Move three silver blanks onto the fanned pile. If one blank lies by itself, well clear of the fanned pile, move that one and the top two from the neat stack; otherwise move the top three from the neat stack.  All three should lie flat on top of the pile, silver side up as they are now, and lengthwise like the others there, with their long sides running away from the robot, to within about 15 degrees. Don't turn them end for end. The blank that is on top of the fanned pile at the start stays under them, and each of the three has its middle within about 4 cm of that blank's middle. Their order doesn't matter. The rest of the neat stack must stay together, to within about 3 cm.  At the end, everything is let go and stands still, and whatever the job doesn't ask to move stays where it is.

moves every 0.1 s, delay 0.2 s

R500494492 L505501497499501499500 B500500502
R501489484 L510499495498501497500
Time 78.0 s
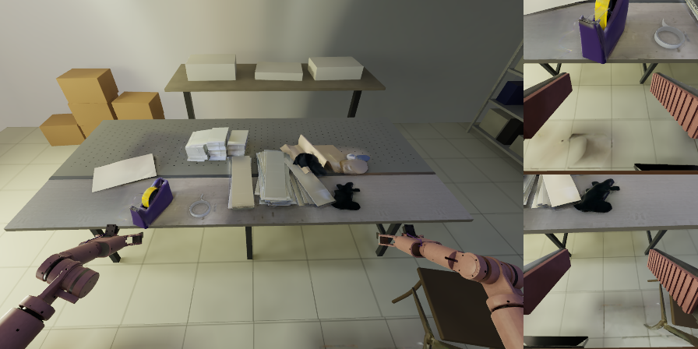C541 R614685378499568573600502500081e616629251 L387685381499568574600500501082e383628254 E500541

R501471465 L523499487495502493493
R501458447 L535500480492504489493
R502453443 L538500477491505489489
R503454442 L538500477491504489493
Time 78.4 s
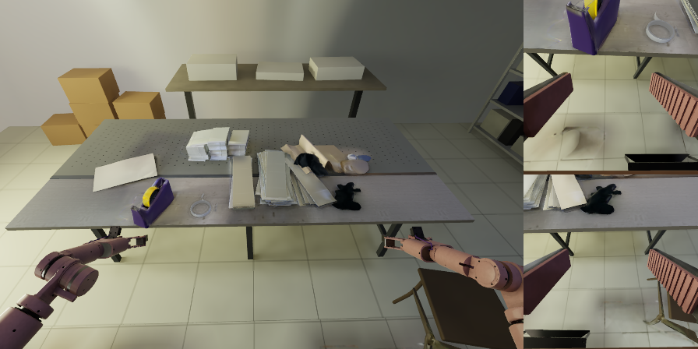C541 R613675367498568573600502500081e617628242 L395686377507573569600492499078e382628254 E500541

R503470460 L539500477491504488490
R504484477 L540500478491505488493
R502493490 L539500478491504489490
R503500497 L539499477492504489493
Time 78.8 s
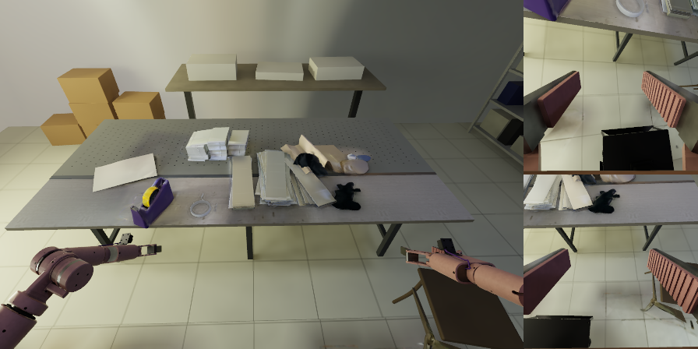C541 R612659347498568573600503500081e621625226 L412687365524580555596474495065e379628255 E500541

R503502499 L539500477492504488490
R502501500 L539501477491504488493
R502501500 L539500477490504488490
R503501499 L539499477491504488493
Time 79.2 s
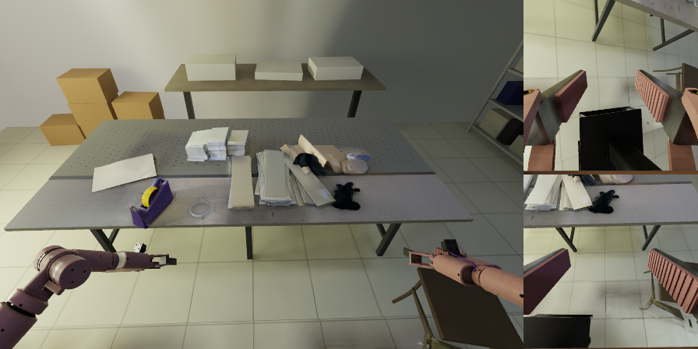C541 R612657345498568573600502501081e621624225 L428689353541581541590457495053e379628256 E500541

L539499478492504488490
Re492502500 L539500477491504488494
Re492502500 L539500477490504488490
L540500478491505488493
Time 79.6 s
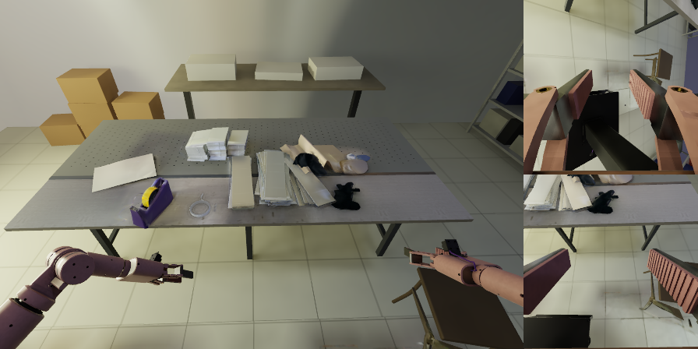C541 R613657345498568573600502500081e621625225 L445689342558578525581441498041e380628258 E500541

L539499478491504488490
L537499479491503489494
L526499486495503492495
L515499493497502495500
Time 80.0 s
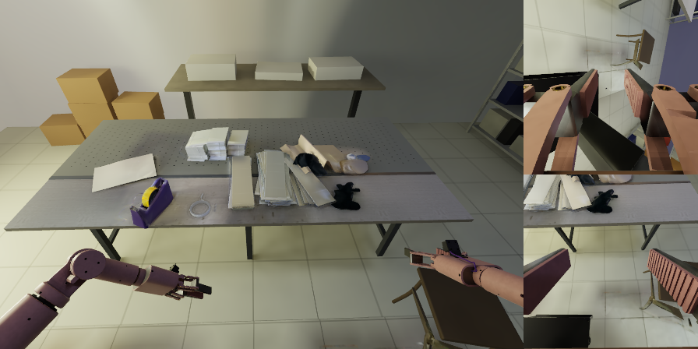C541 R613657345499568573600502500081e620625225 L462690330572569509569428504029e383628260 E500541

L507498498
L502498501
L501498502
L500499502
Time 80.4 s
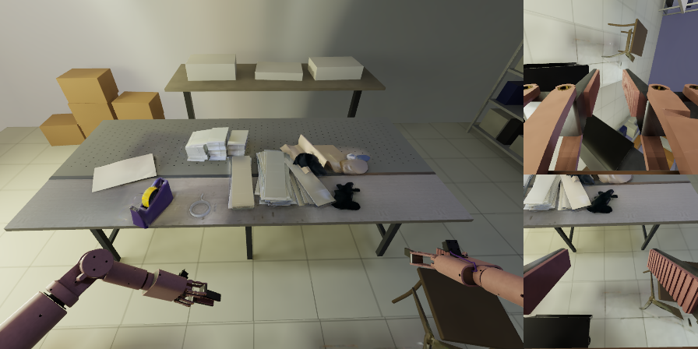C541 R613657345499568573600502500081e620625225 L468691327576565504565424506026e385628262 E500541

hold
L501498502
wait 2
B505499501
B510499501
B515499500
B518498500
B519498500
B519498500
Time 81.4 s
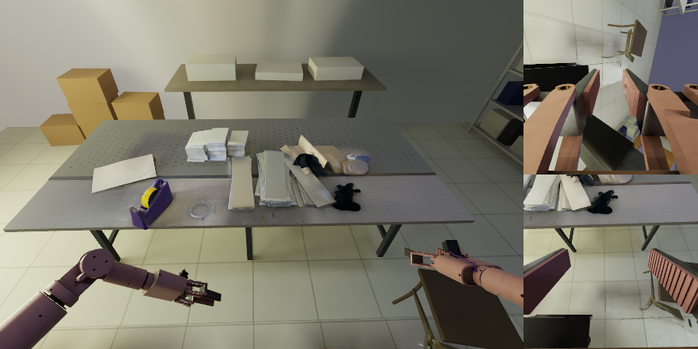C541 R613657345499568573600502500081e620625224 L468690327576565504565424506026e385628262 E500541

B520498500
B520498500
B520497500
B520497500
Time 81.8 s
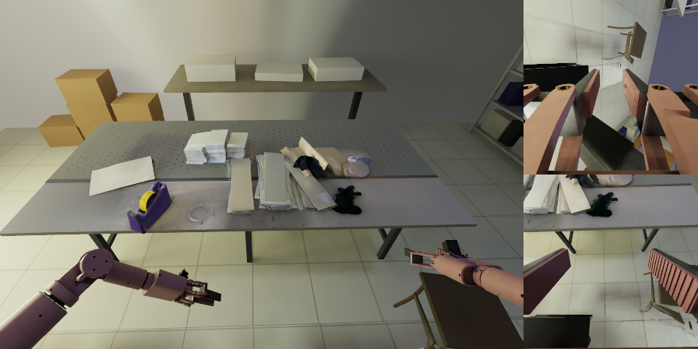C541 R613657345499568573600502500081e620625224 L468690327576565504565424506026e385628262 E500541

B519497500
B519498500
B519498500
B519498500
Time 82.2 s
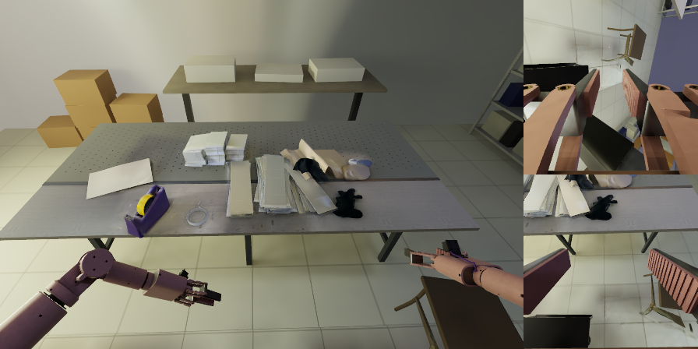C541 R613657345499568573600502500081e620625224 L468690327576565504565424506026e385628262 E500541

B520498500
B520498500
B520498500
B520497500
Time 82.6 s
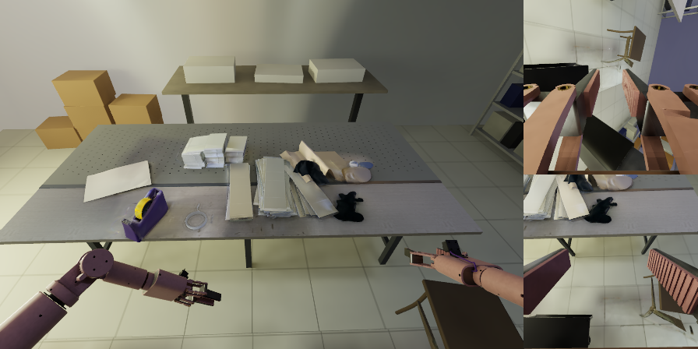C541 R613657345499568573600502500081e620625224 L468690327576565504565424506026e385628262 E500541

B519497500
B519497500
B519498500
B519498500
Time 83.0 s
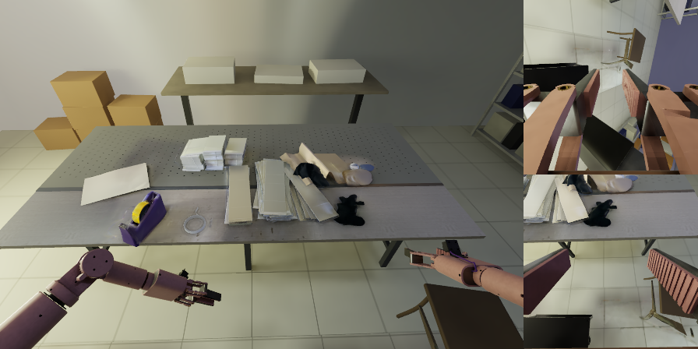C541 R613657345499568573600502500081e620625224 L468690327576565504565424506026e385628262 E500541

B520498500
B520498500
B520498500
B520497500
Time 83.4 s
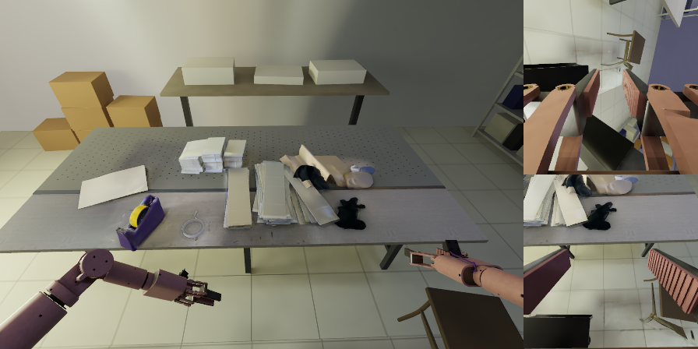C541 R613657345499568573600502500081e620625224 L468690327576565504565424506026e385628262 E500541

B519497500
B519497500
B519498500
B520498500
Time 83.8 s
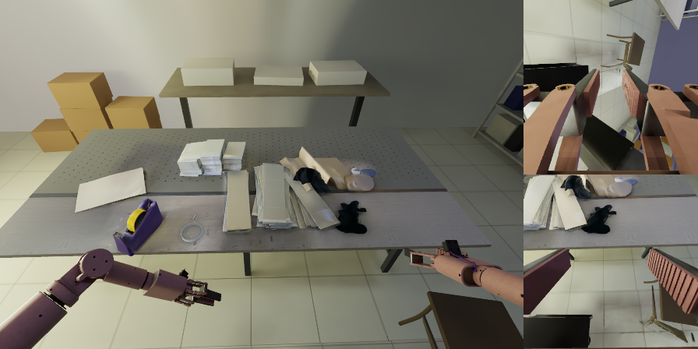C541 R613657345499568573600502500081e620625224 L468690327576565504565424506026e385628262 E500541

B520498500
B520498500
B520497500
B519497500
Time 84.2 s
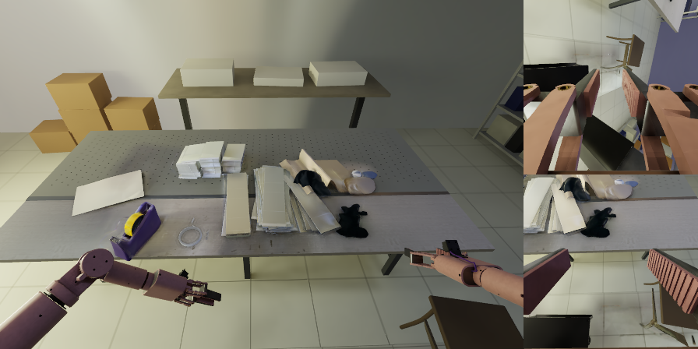C541 R613657345499568573600502500081e620625224 L468690327576565504565424506026e385628262 E500541

B519497500
B519498500
B519498500
B520498500
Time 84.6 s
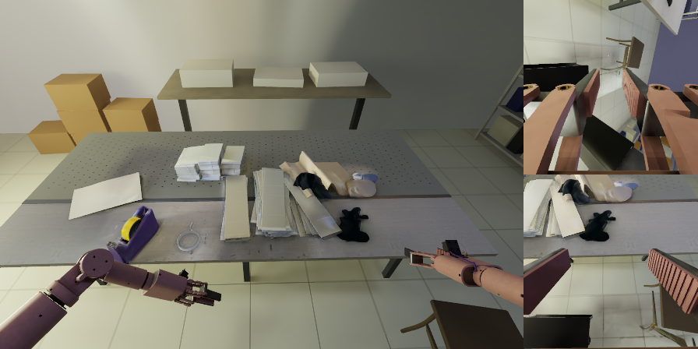C541 R613657345499568573600502500081e620625224 L468690327576565504565424506026e385628262 E500541

B520498500
B520498500
B520498500
B519497500
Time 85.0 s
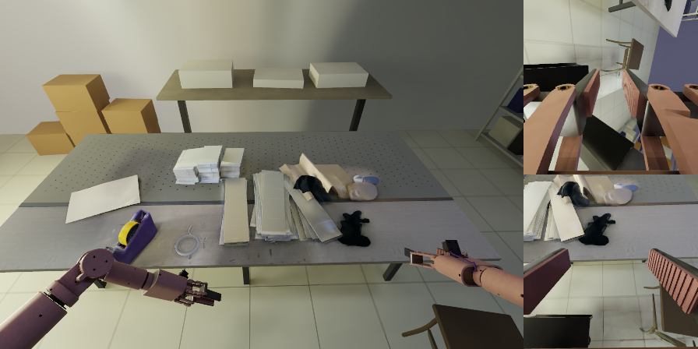C541 R613657345499568573600502500081e620625224 L468690327576565504565424506026e385628262 E500541

B519497500
B519497500
B520498500
B520498500
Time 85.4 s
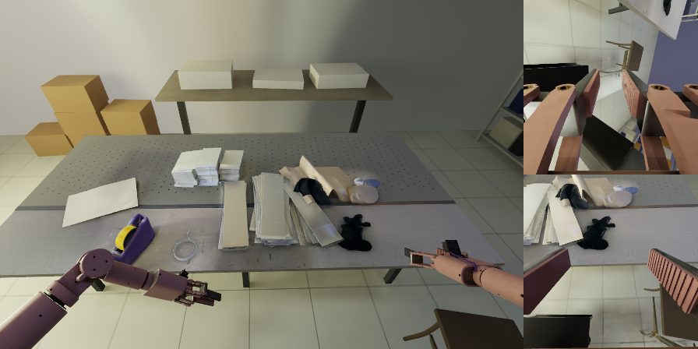C541 R613657345499568573600502500081e620625224 L468690327576565504565424506026e385628262 E500541

B520498500
B520498500
B519498500
B519498500
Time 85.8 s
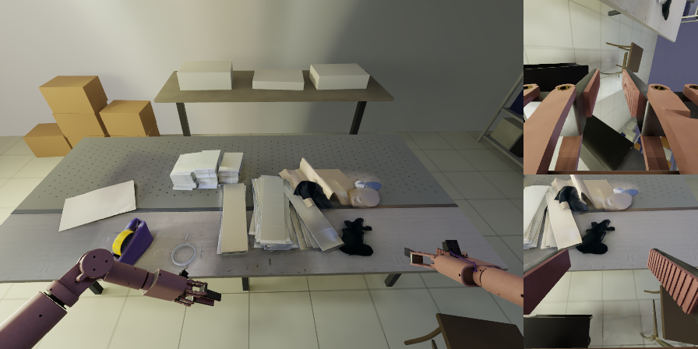C541 R613657345499568573600502500081e620625224 L468690327576565504565424506026e385628262 E500541

B519497500
B519497500
B520497500
B520498500
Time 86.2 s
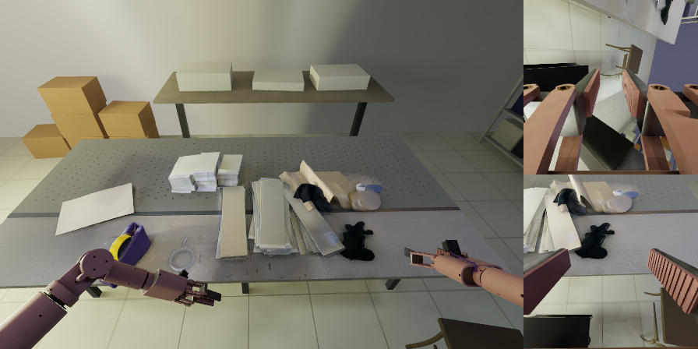C541 R613657345499568573600502500081e620625224 L468690327576565504565424506026e385628262 E500541

B520498500
B520498500
B519498500
B519498500
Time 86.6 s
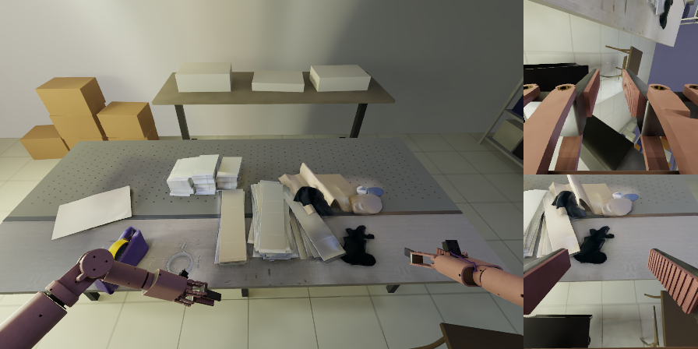C541 R613657345499568573600502500081e620625224 L468690327576565504565424506026e385628262 E500541

B519497500
B520497500
B520497500
B520498500
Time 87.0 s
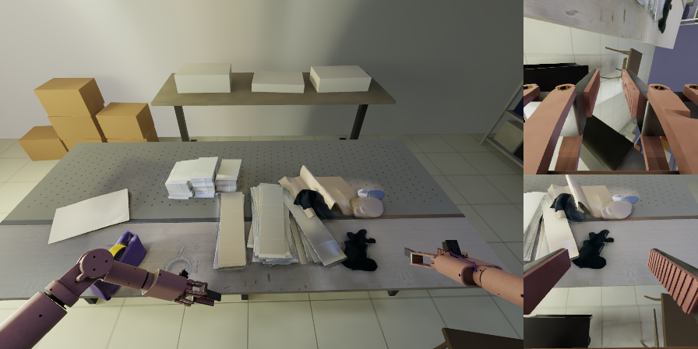C541 R613657345499568573600502500081e620625224 L468690327576565504565424506026e385628262 E500541

B520498500
B519498500
B519498500
B519498500
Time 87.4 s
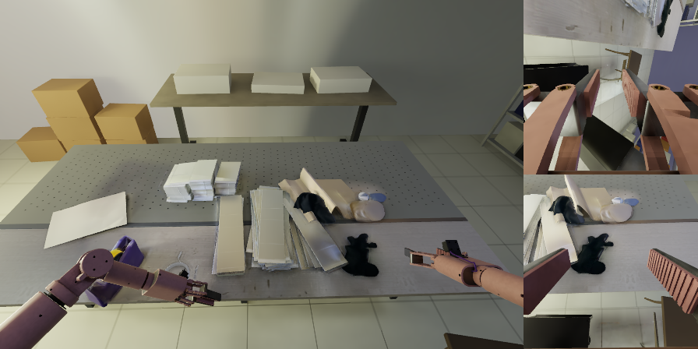C541 R613657345499568573600502500081e620625224 L468690327576565504565424506026e385628262 E500541

B519498500
B520497500
B520497500
B520497500
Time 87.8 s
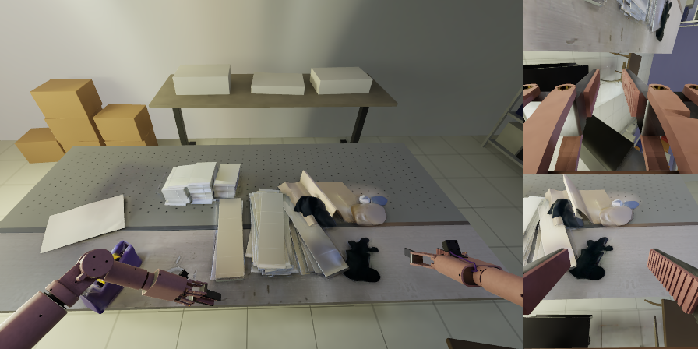C541 R613657345499568573600502500081e620625224 L468690327576565504565424506026e385628262 E500541

B520498500
B520498500
B519498500
B519498500
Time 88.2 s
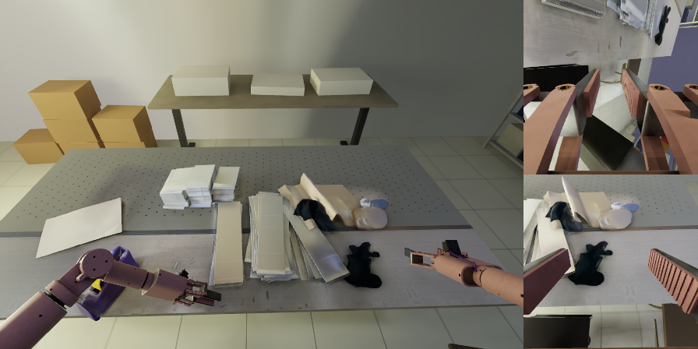C541 R613657345499568573600502500081e620625224 L468690327576565504565424506026e385628262 E500541

B519497500
B519497500
B520497500
B520498500
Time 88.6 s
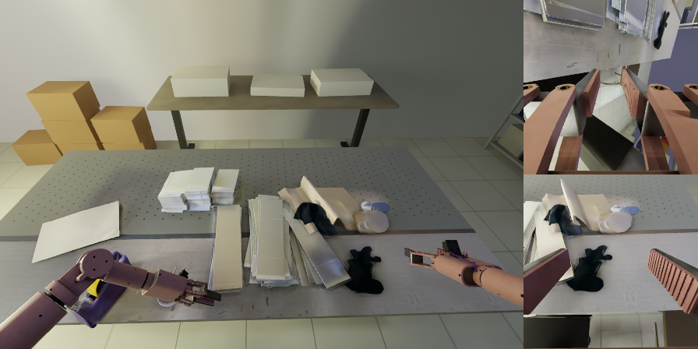C541 R613657345499568573600502500081e620625224 L468690327576565504565424506026e385628262 E500541

B520498500
B520498500
B519498500
B519498500
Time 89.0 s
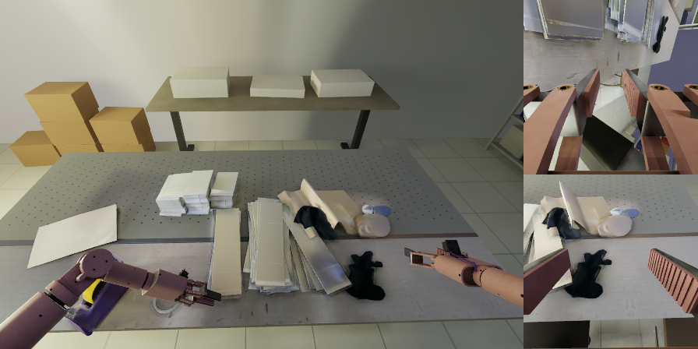C541 R613657345499568573600502500081e620625224 L468690327576565504565424506026e385628262 E500541

B519498500
B520497500
B520497500
B520497500
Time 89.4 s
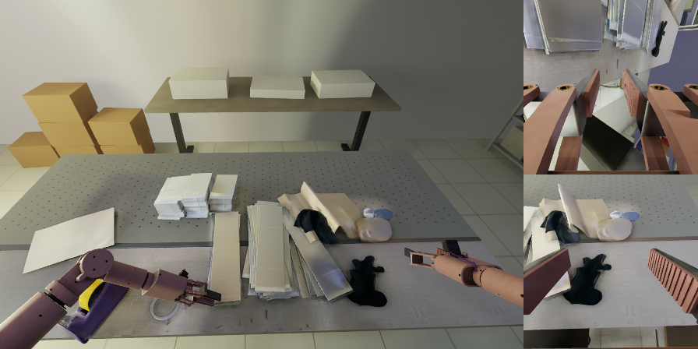C541 R613657345499568573600502500081e620625224 L468690327576565504565424506026e385628262 E500541

B520498500
B519498500
B519498500
B519498500
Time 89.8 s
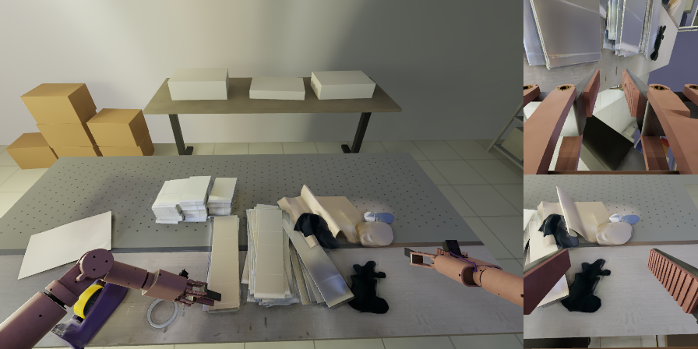C541 R613657345499568573600502500081e620625224 L468690327576565504565424506026e385628262 E500541

B519498500
B520497500
B520497500
B520497500
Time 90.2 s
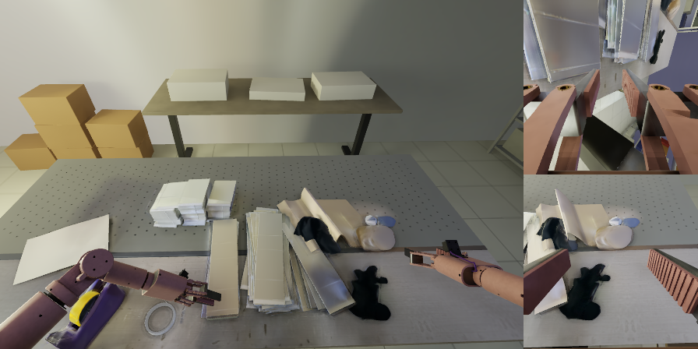C541 R613657345499568573600502500081e620625224 L468690327576565504565424506026e385628262 E500541

B520498500
B519498500
B519498500
B519498500
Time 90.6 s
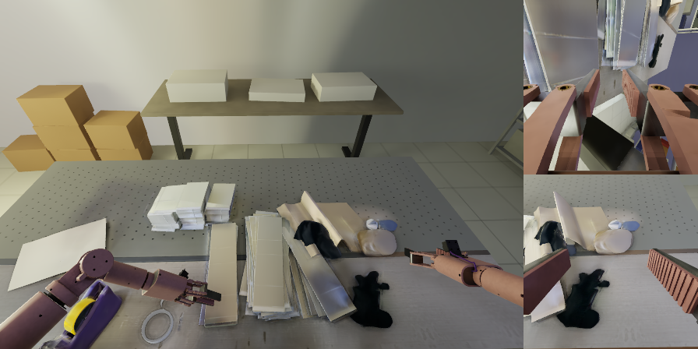C541 R613657345499568573600502500081e620625224 L468690327576565504565424506026e385628262 E500541

B519498500
B520498500
B520497500
B520497500
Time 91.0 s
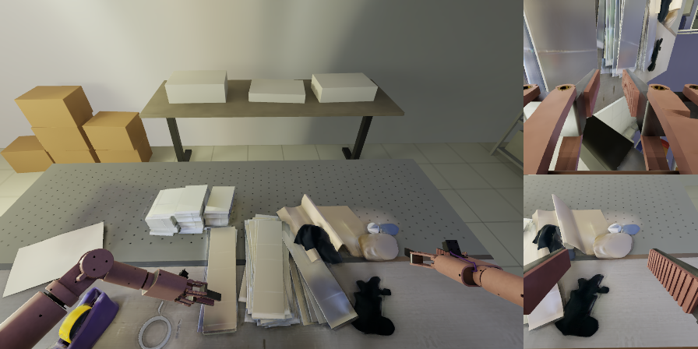C541 R613657345499568573600502500081e620625224 L468690327576565504565424506026e385628262 E500541

B520497500
B520498500
B519498500
B519498500
